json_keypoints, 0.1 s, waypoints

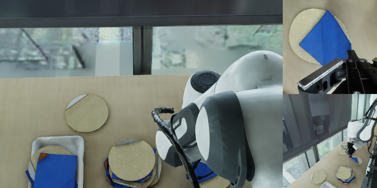R 531 48 77, 2 0 -100, 34 94 1, 2. Camera -10 190 1211, 53 0 -85, -1 -100 0
{"arm": {"points": [527.8, 47.6, 197.3, 526.9, 37.0, 77.3, 534.3, 58.0, 77.5]}}

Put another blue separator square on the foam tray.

{"arm": {"points": [510.8, 26.7, 267.4, 507.1, 18.0, 147.3, 513.8, 37.3, 147.4]}}
